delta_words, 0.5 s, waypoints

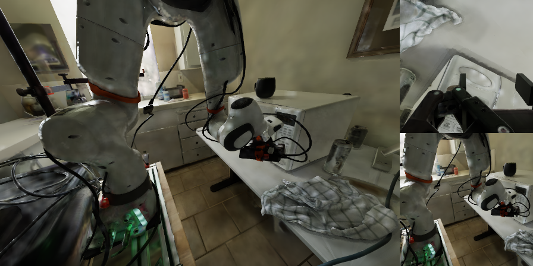R 295 377 490, 50 83 23, -73 26 64, 65. Camera 468, -4 41 91, 100 9 0

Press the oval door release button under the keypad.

R right 27 down 47 away 13 tipaway 1 ccw 1 tipright 1 close 65
